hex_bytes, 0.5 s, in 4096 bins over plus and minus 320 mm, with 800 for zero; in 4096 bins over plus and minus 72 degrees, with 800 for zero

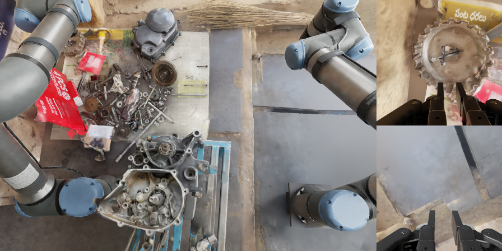R 403 867 496, 0 100 0, -49 0 -87, 22. L -557 884 618, -16 99 -3, 97 17 17, 17. Camera 989, -3 97 25, 100 3 0

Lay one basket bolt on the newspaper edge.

800800800800800800C048387D78C7800800800CDB
